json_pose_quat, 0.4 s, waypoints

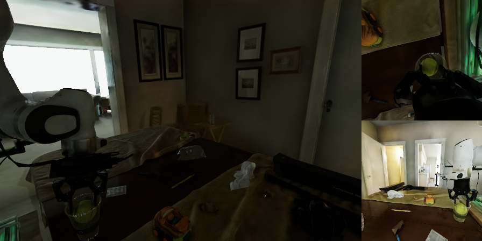R 247 81 101, -9 -4 -99, -97 22 8, 60. Camera 167 -456 479, 65 72 -25, 74 -67 -2
{"arm": {"position": [0.247, 0.081, 0.101], "rotation": [0.048, 0.625, -0.779, -0.016], "gripper": 0.060}}

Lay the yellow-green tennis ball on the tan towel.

{"arm": {"position": [0.249, 0.080, 0.097], "rotation": [0.051, 0.619, -0.784, -0.017]}}
